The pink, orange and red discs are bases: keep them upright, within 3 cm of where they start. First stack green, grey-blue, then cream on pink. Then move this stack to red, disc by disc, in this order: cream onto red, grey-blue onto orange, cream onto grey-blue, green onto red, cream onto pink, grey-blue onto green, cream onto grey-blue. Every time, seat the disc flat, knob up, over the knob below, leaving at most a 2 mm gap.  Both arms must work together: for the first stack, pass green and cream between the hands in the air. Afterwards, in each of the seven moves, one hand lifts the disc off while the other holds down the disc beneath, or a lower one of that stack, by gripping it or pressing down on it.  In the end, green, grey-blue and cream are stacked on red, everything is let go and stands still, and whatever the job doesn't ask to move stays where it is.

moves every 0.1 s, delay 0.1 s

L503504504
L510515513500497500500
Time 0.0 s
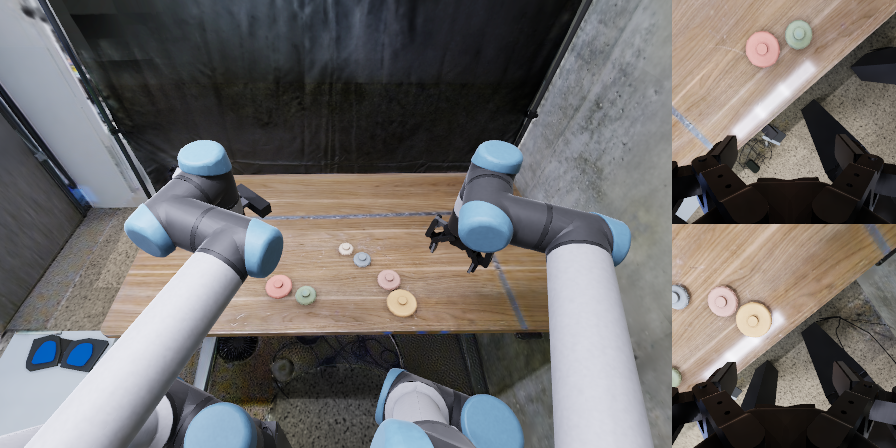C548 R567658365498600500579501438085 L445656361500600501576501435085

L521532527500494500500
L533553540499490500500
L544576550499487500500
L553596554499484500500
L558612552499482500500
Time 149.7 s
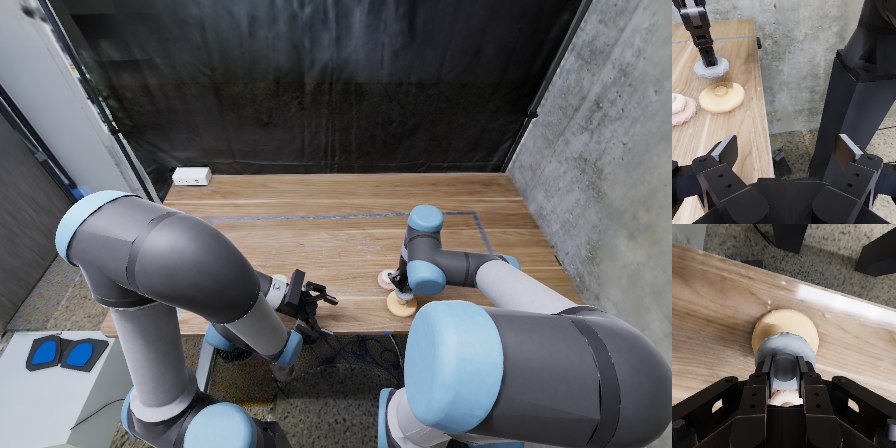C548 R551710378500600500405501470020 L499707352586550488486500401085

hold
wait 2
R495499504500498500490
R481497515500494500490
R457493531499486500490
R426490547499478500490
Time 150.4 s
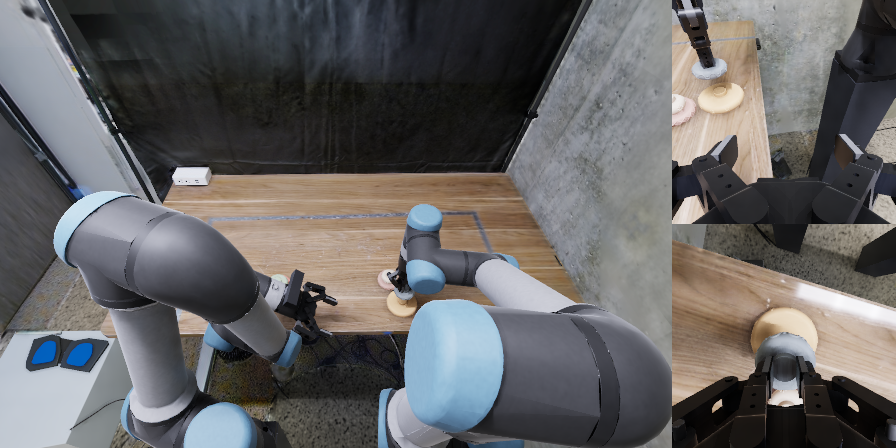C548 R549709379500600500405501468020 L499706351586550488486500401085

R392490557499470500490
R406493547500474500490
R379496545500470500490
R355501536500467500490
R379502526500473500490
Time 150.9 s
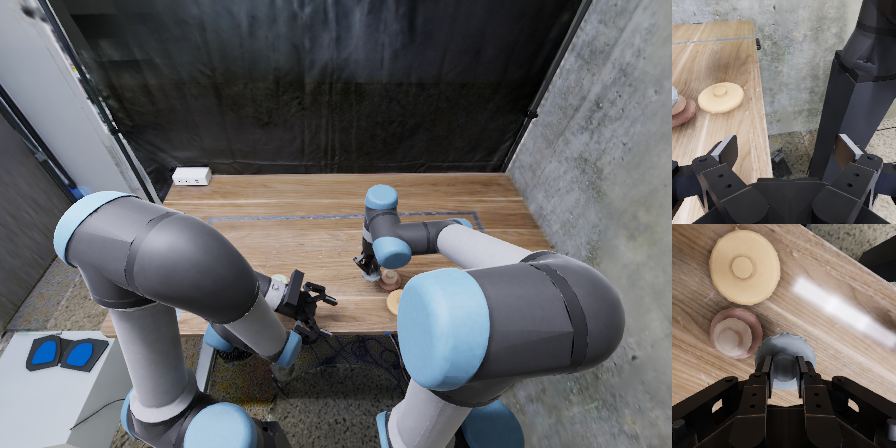C548 R523707393500600500416500445020 L499706351586550488486500401085

R356507516500470500490
R392507507500477500490
R375511497500475500490
R367514486500474500490
R393512486499479500490
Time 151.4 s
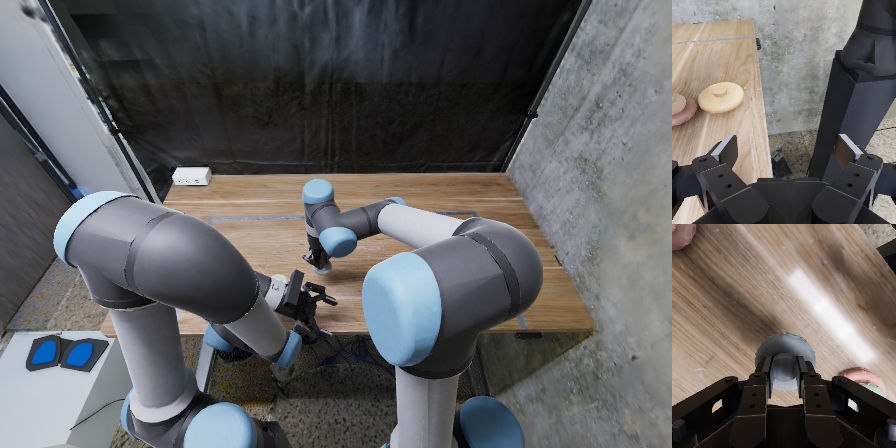C548 R485708398500600500435500424020 L499706351586550488486500401085

R397513480499480500490
R419512481499484500490
R443509485500489500490
R463506489500493500490
R479504493500496500490
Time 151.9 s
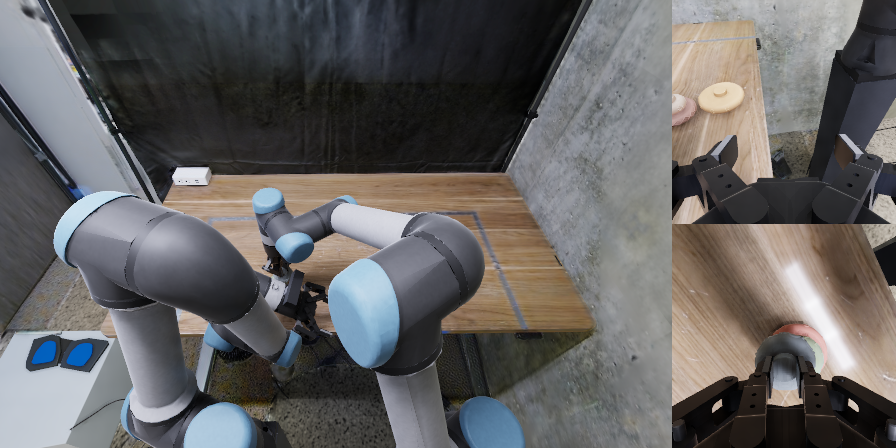C548 R457711393500600500450500413020 L499706351586550488486500401085

R489502496
R494502498
R496502499
R498501499
hold
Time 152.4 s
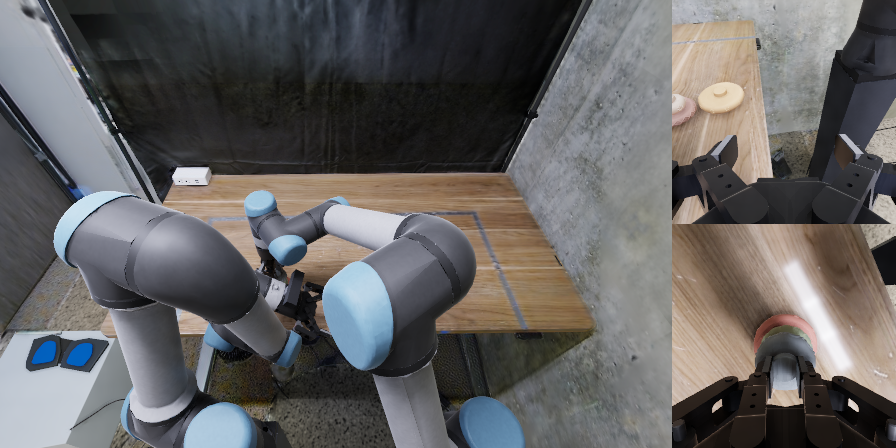C548 R453712392500600500453500412020 L499706351586550488486500401085

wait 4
R499504501
R498508501
R498511501
R498512501
R499512501
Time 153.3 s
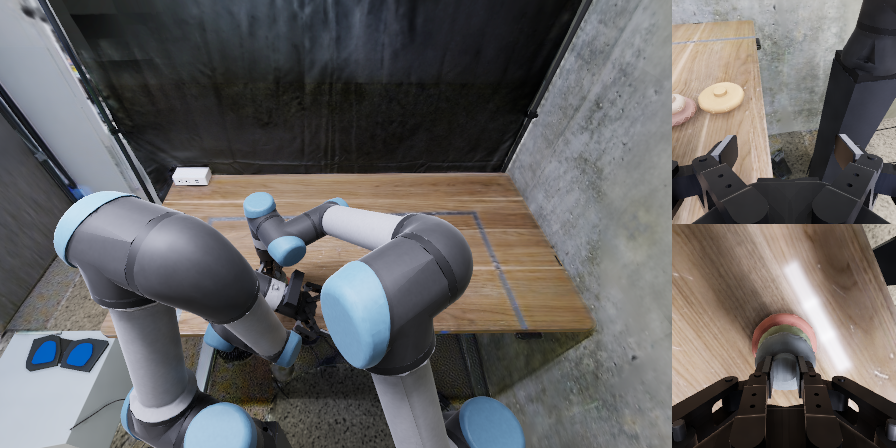C548 R453713392500600500453500412020 L499706351586550488486500401085

R500511500
R500511500
R500510499
R501509499500502500490
R501509499500503500490
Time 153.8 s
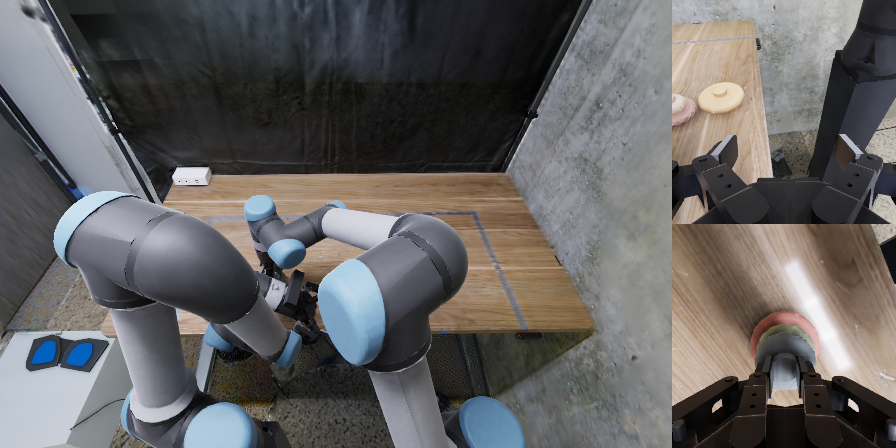C548 R452716393500600500453500412020 L499706351586550488486500401085

R501507499500505500490
R501506499500506500490
R501505499500506500517
R501504499500506500517
R501503499500505500517
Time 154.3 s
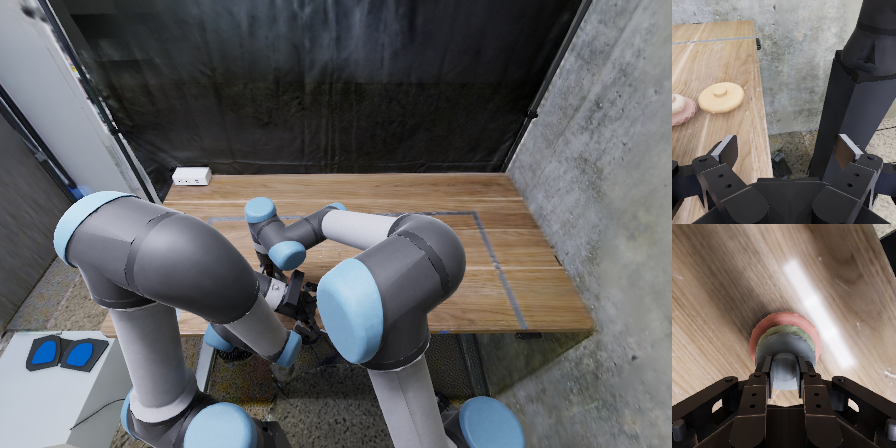C548 R452718393500600500449500414020 L499706351586550488486500401085

R501503498500503500517
R501500498499502499516
R501497498
R501491499
R500485500
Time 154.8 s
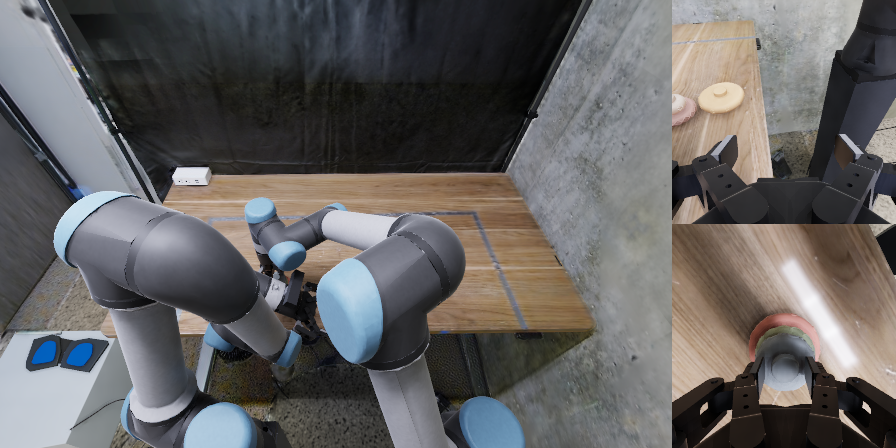C548 R452718392500600500446500416036 L499706351586550488486500401085

R500483500
R500482501
R500485501
R499488501
R499490501
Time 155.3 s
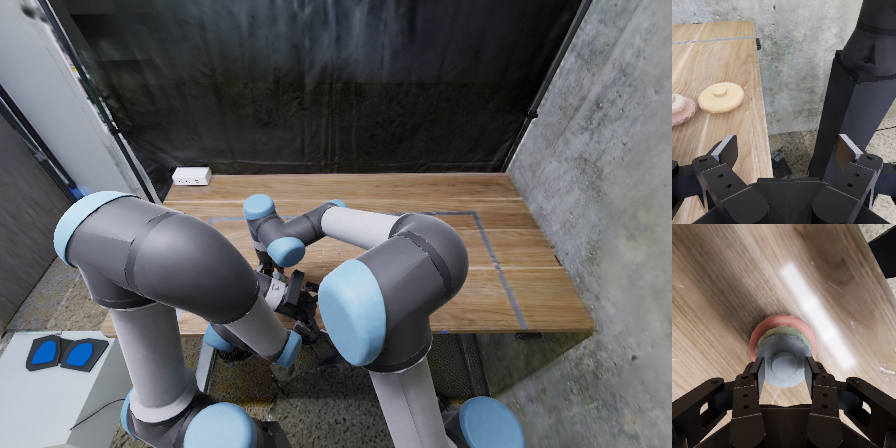C548 R453715392501600499446499416036 L499706351586550488486500401085

R499492501
R499493502
R499493502
R500494502
R500496501
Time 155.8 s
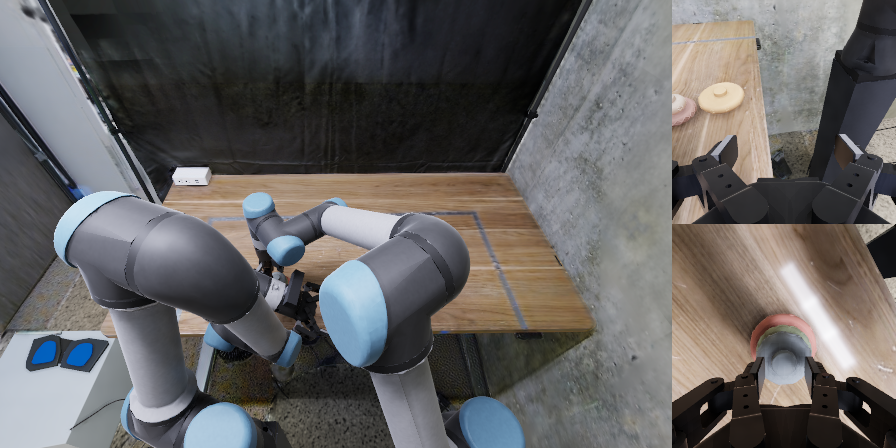C548 R452714392501600499446499416036 L499706351586550488486500401085

R500497501
hold
hold
hold
hold
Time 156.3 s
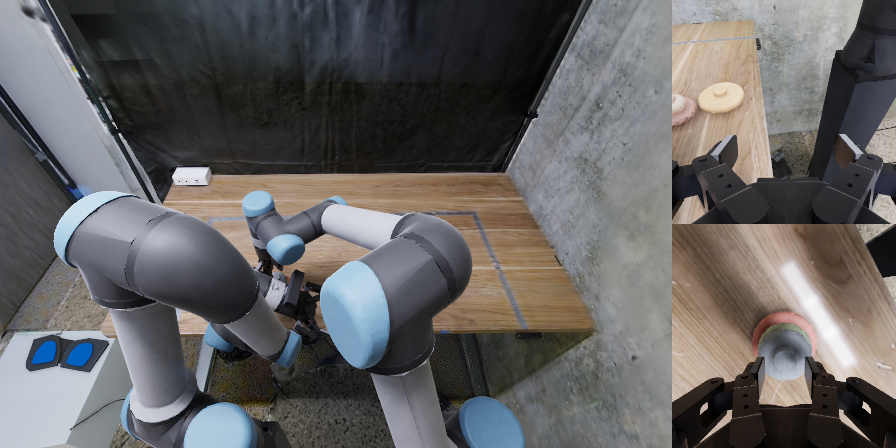C548 R452713392500600500446500416036 L499706351586550488486500401085

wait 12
R511502504500504500500
R540502516500514500500
R584503531500528500500
R631502540501544500500
R616501534501539501500
R644502529501549501500
R609501518501537501500
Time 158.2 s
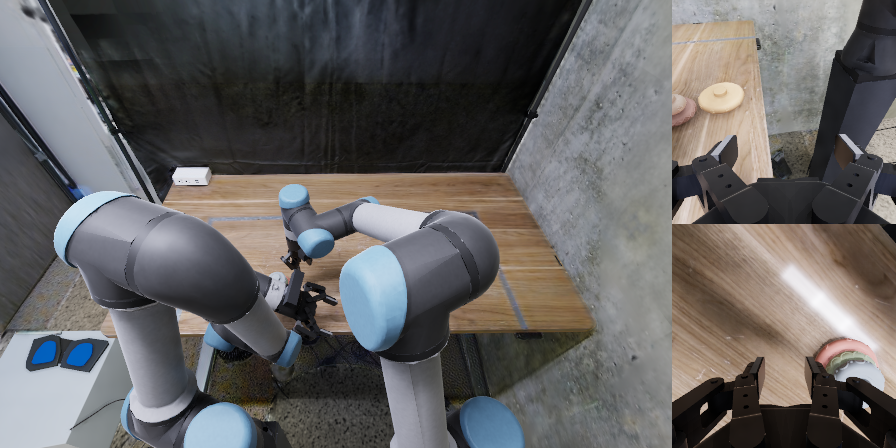C548 R477714401501600499424500435036 L499706351586550488486500401085

R633503510501547500500
R601502504501536500500
R621504495501545500500
R628506485501549500500
R603504485501540500500
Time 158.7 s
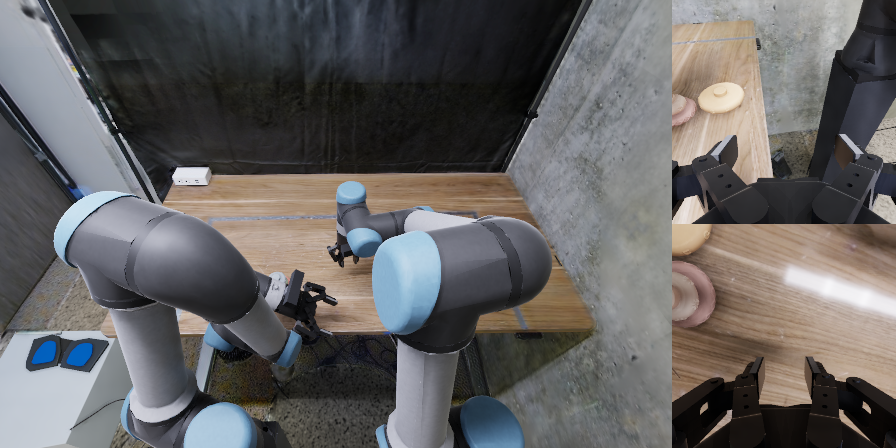C548 R513716405500600500404500473036 L499706351586550488486500401085

R597505479501539500500
R575504480500530500500
R552502484500521500500
R532501489500513500500
R517499494501507500500
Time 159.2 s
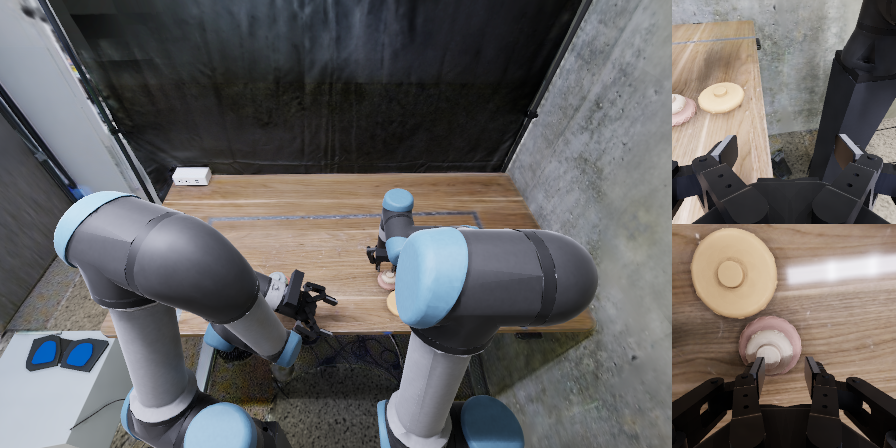C548 R540718400500600499400500509036 L499706351586550488486500401085

R509498497501504500500
R504498499
R502498499
R501498499
hold
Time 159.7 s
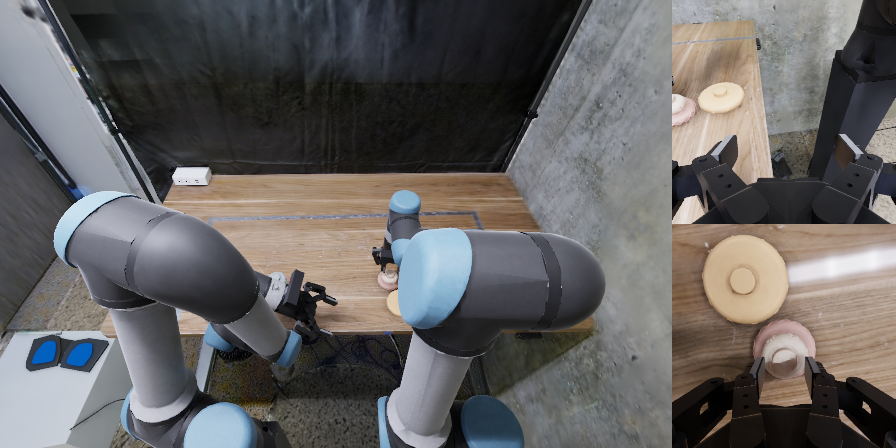C548 R543718399500600500401500514036 L499706351586550488486500401085

hold
hold
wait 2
L504501507
L513504523
L528508547
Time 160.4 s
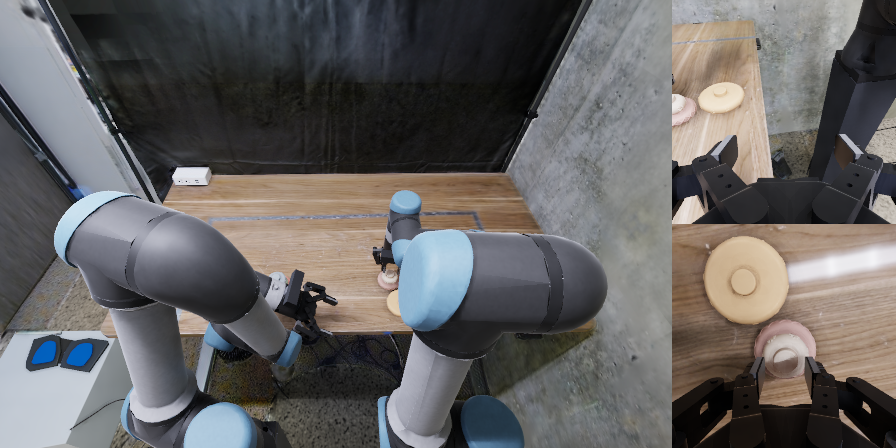C548 R543717399500600500401500515036 L499706352586550488486500401085

L544514573
L559521594
L570528607
L557523585
L560527584
